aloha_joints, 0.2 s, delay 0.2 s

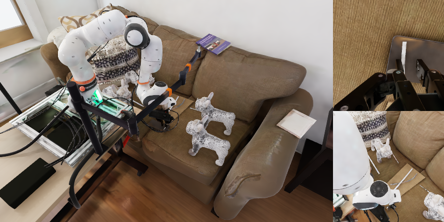R joints -50 63 -9 -124 -23 191 -44, 239 -382 63, -3 -9 -100, -22 97 -8, 25. Camera -531 -898 1138, 59 38 -71, 55 -84 0
[-0.873, 1.091, -0.155, -2.168, -0.403, 3.332, -0.768, 0.28]

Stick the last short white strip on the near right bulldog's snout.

[-0.866, 1.086, -0.163, -2.183, -0.400, 3.344, -0.772, 0.28]
